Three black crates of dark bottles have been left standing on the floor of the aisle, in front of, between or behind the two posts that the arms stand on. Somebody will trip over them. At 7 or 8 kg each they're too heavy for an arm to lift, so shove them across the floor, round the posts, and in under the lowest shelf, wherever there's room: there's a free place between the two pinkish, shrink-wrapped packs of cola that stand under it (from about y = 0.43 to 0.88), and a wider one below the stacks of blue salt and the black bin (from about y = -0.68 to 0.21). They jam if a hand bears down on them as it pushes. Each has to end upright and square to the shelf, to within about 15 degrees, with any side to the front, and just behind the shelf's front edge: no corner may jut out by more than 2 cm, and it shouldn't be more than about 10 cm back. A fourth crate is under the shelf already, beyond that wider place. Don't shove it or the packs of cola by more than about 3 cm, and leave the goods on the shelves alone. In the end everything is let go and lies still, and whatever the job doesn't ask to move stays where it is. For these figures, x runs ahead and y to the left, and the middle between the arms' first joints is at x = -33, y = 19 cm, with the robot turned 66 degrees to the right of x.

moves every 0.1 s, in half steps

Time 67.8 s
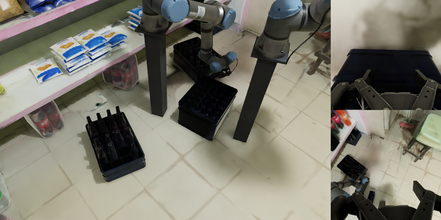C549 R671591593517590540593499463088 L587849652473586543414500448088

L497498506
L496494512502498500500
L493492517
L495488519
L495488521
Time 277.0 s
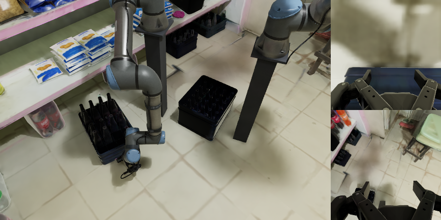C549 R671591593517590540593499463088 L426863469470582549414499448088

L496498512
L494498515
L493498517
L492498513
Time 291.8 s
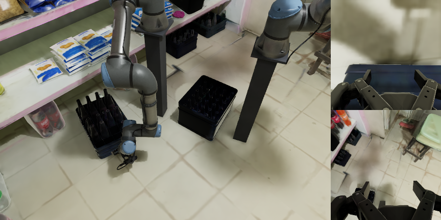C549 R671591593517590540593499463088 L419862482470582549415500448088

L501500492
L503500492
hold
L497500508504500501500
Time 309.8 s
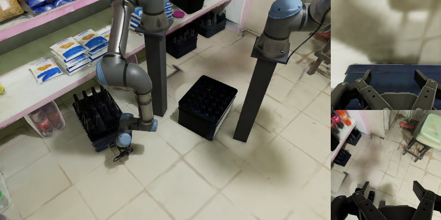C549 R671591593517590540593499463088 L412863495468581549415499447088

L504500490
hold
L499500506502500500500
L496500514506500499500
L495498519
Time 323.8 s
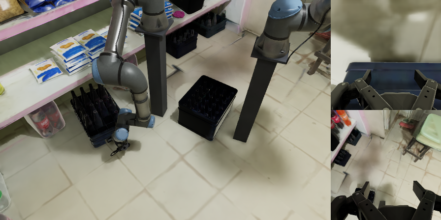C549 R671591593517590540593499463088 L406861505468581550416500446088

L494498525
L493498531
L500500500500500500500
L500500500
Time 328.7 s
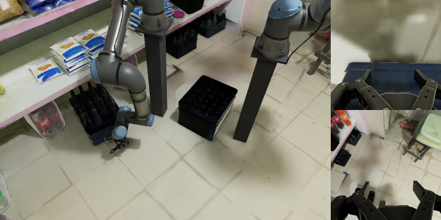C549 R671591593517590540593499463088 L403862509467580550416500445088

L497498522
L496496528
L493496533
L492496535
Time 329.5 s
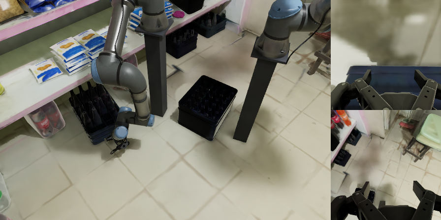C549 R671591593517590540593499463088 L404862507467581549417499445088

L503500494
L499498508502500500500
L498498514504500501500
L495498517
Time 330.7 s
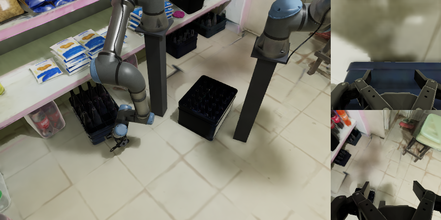C549 R671591593517590540593499463088 L403861511467581549417499445088

L493498529
L493498533
L500500500500500500500
L500500500
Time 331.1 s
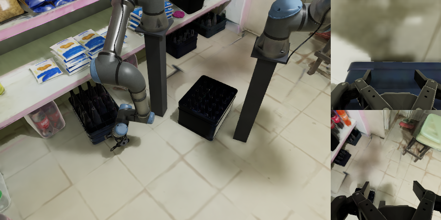C549 R671591593517590540593499463088 L404861512467581548417499445088

L505502493
L500502490
L501502492
L493506493504500501500
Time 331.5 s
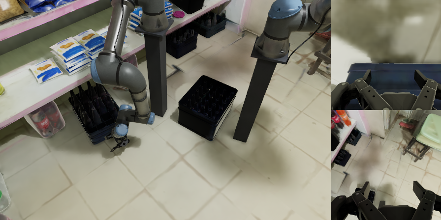C549 R671591593517590540593499463088 L404861510467581548417499444088

L486512488
L478516482506500501500
L484510498
L490502511
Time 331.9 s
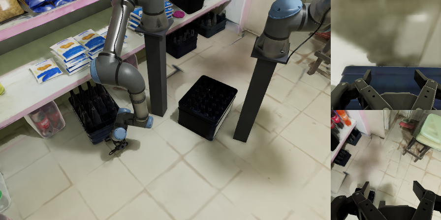C549 R671591593517590540593499463088 L401863508466579551417500444088

L495498521
L495498519
L495498519
L495496521500502500500
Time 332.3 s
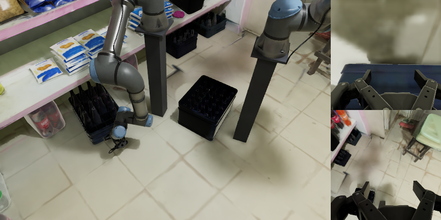C549 R671591593517590540593499463088 L400863510467580550417500445088

L493496529
L492496535
L493496533
L500500500500500500500
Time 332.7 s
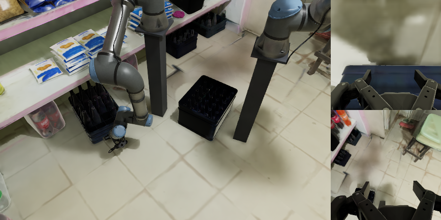C549 R671591593517590540593499463088 L400863510467581549417499445088

L500500500
hold
L501500492
hold
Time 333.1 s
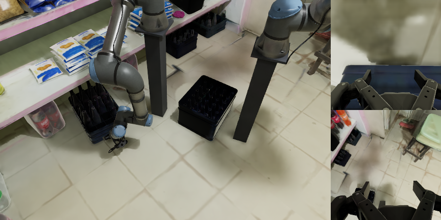C549 R671591593517590540593499463088 L400863510467581549417499445088

L497498504
L496498512502500500500
L495496517
L495498519
L495498521
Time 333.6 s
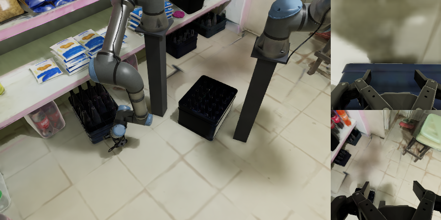C549 R671591593517590540593499463088 L400862512467581549417499445088

L494498527
L493496533
L500500500500500500500
L500500500
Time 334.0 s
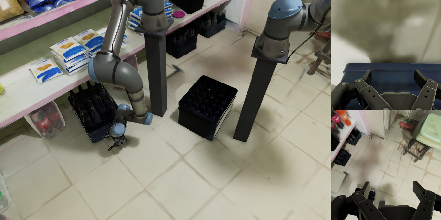C549 R671591593517590540593499463088 L400862512467581548417499445088

L511504479
L502502484
L501500494
L499500508502500500500
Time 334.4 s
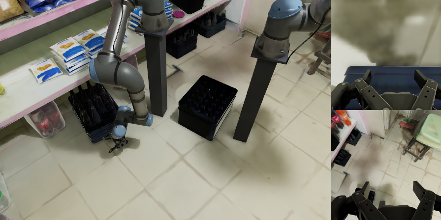C549 R671591593517590540593499463088 L401862510467581549417499445088

L498498516504500501500
L495498519
L494498523
L495498521
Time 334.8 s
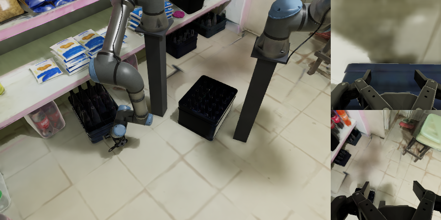C549 R671591593517590540593499463088 L400862513467580550417500445088

L496498524
L496498524
L496498528
L495498530
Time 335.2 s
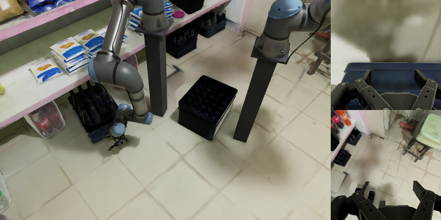C549 R671591593517590540593499463088 L400862513467581549417499445088

L493498533
L492498537
L492500539
L500500500500500500500
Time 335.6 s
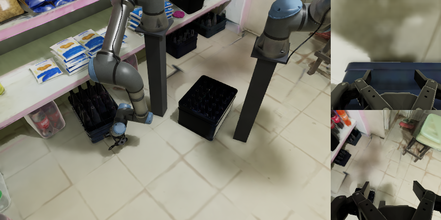C549 R671591593517590540593499463088 L400861513467581548417499445088

L500500500
L505502497
hold
L503502496
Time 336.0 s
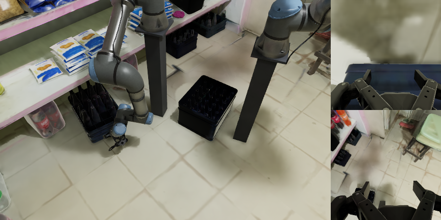C549 R671591593517590540593499463088 L400861512466581548417499445088

hold
L493506495502500498500
L486512488504500499500
L484514487
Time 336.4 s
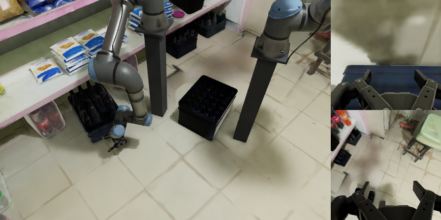C549 R671591593517590540593499463088 L399863511467580550417500445088

L490506502504500499500
L494500515
L495498519
L495498517
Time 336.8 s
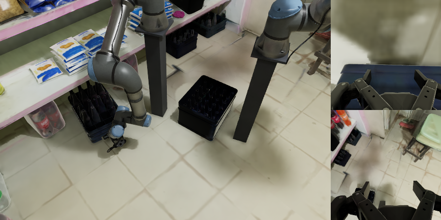C549 R671591593517590540593499463088 L398863513467580551417501445088

L495498519
L495496521
L494496527
L493496533
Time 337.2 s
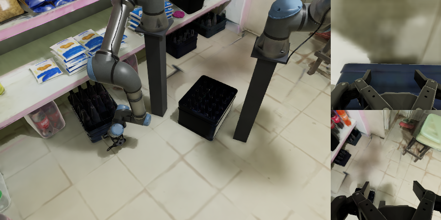C549 R671591593517590540593499463088 L398863513468581550417500445088

L500500500500500500500
L500500500
L507504481
L502500486
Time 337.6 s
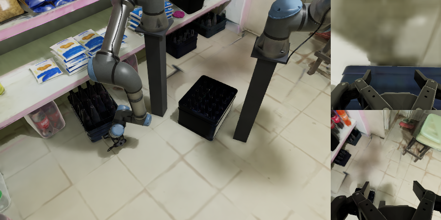C549 R671591593517590540593499463088 L398863512468581549417501445088

L502500490
L497498504502500502500
L496498512
L495496517
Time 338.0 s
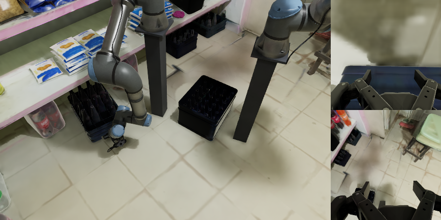C549 R671591593517590540593499463088 L398863513467580550417500445088

L497498522
L497498522
L495498519
L496498524
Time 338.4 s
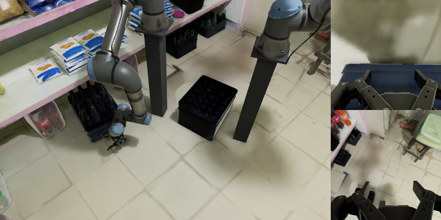C549 R671591593517590540593499463088 L398863515467580549417499445088

L493498529
L493498529
L492498535
L500500500500500500500
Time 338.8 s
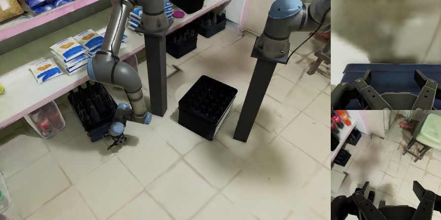C549 R671591593517590540593499463088 L398862515467581549417499445088

L500500500
L503502496
hold
L501502494
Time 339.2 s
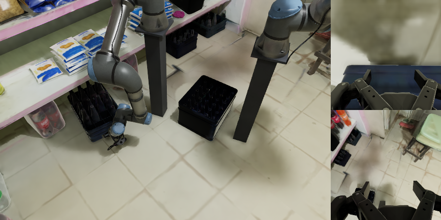C549 R671591593517590540593499463088 L398863514467581548417499445088

L499500506504500499500
L498498514506500499500
L497498522
L495498519
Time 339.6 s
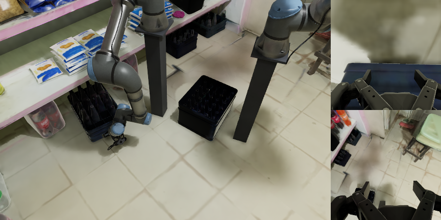C549 R671591593517590540593499463088 L398862516467580550417501445088

L495498519
L500500500
L500500500
L504500499
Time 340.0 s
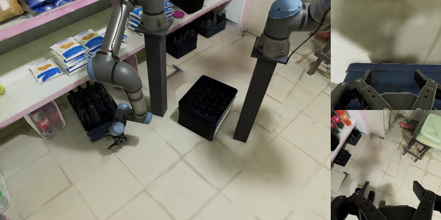C549 R671591593517590540593499463088 L399862516467580550417501445088

L500500486
L504500490
L501500492
L489502490
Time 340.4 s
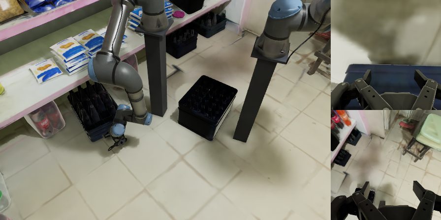C549 R671591593517590540593499463088 L399862515467580551417501445088

L482504483498500502500
L484504483
L491502503
L496500516
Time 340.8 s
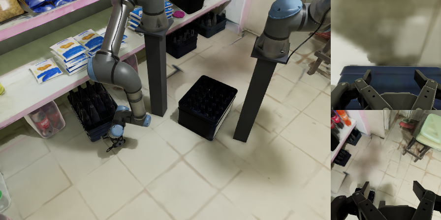C549 R671591593517590540593499463088 L396863513466580550417500445088

L496498524
L497498522
L497498522
L497498522
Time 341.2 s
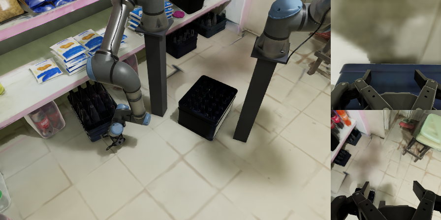C549 R671591593517590540593499463088 L396863515467580549417499445088

L495498530
L500500500500500500500
L500500500
L506502489
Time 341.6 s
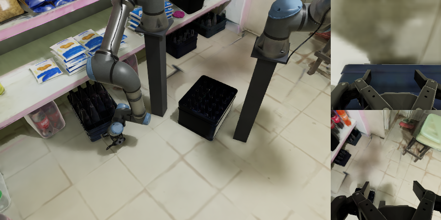C549 R671591593517590540593499463088 L396863515467581549417499445088

L502500490
L500500500
L498498514502500498500
L497498520
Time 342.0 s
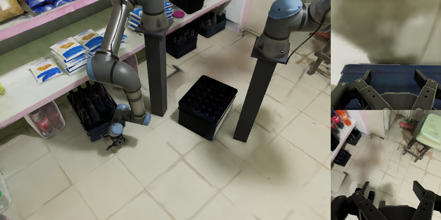C549 R671591593517590540593499463088 L396863515467580550417500445088

L497498520
L495498519
L494496525
L493496531
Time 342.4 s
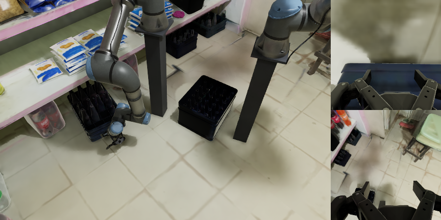C549 R671591593517590540593499463088 L397862515467581549417500445088

L500500500500500500500
L500500500
hold
L504502490
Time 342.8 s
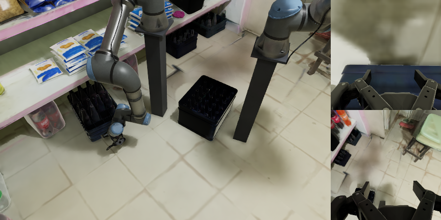C549 R671591593517590540593499463088 L397862514467581549417500445088

hold
L499500508
L498498516504500501500
L497498522
L497498522
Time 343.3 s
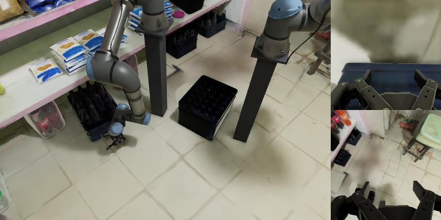C549 R671591593517590540593499463088 L396862516467580550417500445088

L497498522
L495496530
L500500500500500500500
L500500500
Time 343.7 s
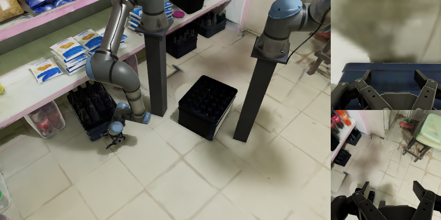C549 R671591593517590540593499463088 L397862516467581549417500445088

L506504489
L499502494
L503502496
hold
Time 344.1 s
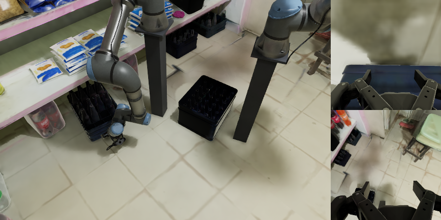C549 R671591593517590540593499463088 L397862515467581549417500445088

hold
L499500508
L498498514504500501500
L497498520
L497496522
L495498519
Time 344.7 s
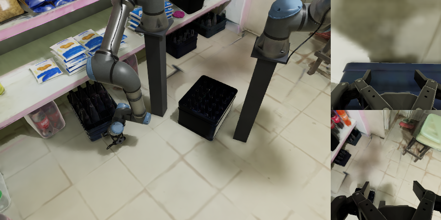C549 R671591593517590540593499463088 L397862517467580550417500445088

L494496523
L493496531
L500500500500500500500
L500500500
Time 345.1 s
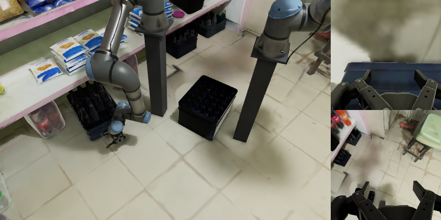C549 R671591593517590540593499463088 L397862518467581549417500445088

L511504483
L502502486
L501500492
hold
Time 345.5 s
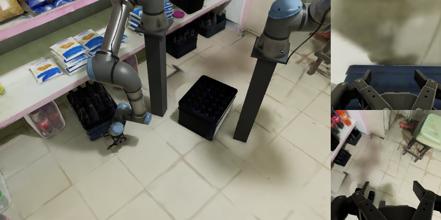C549 R671591593517590540593499463088 L398862516467580550417500445088

L491504493
L482508483502500500500
L482508483
L492502501
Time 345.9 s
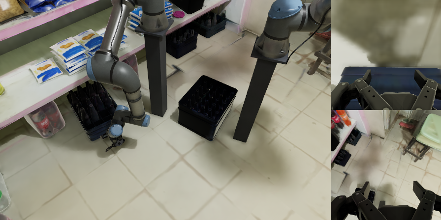C549 R671591593517590540593499463088 L395863514467580550417500445088

L496498516
L497498522
L495498519
L497498520
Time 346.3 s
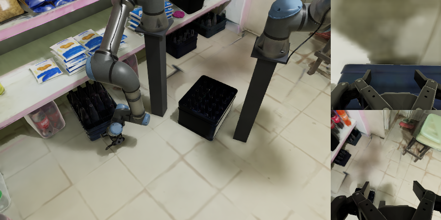C549 R671591593517590540593499463088 L395863517467580550417500445088

L495498521
L497498522
L496498526
L496498528
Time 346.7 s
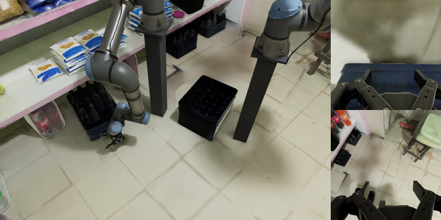C549 R671591593517590540593499463088 L395862517467580549417500445088

L493498529
L500500500500500500500
L500500500
L506502487
